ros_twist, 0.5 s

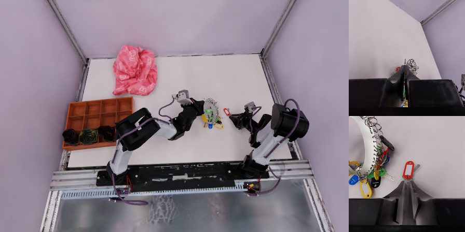R 294 -286 20, 82 53 -22, 53 -84 -10, 15. L 339 -113 107, 90 -42 -12, -23 -68 70, 2. Camera -177 47 947, 47 -2 -89, -5 -100 0

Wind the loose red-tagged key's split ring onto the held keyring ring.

right_twist: {linear: {x: 0.005, y: 0.006, z: -0.003}, angular: {x: 0.00, y: 0.00, z: 0.00}}
right_gripper: {position: 0.015}
left_twist: {linear: {x: 0.000, y: 0.000, z: 0.000}, angular: {x: 0.00, y: 0.00, z: 0.00}}
left_gripper: {position: 0.000}
